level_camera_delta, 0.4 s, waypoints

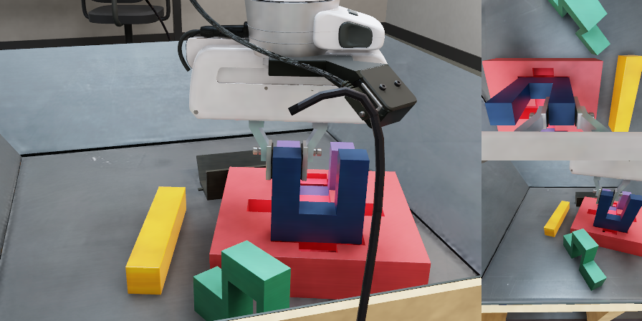R 49 258 585, 0 100 0, -100 0 7, 30. Camera 390, 0 39 92, 100 0 0

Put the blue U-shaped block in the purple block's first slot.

R502505500500500500470
